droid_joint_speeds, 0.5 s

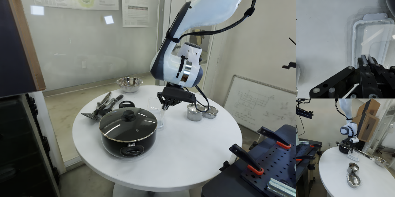R joints 18 37 -1 -126 58 183 -4, 574 79 103, 31 5 -95, 57 79 23, 3. Camera 42 555 515, 73 -51 -45, -56 -83 3

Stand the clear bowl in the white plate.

[0.00, 0.00, 0.00, 0.00, 0.02, 0.00, -0.02, 1.00]
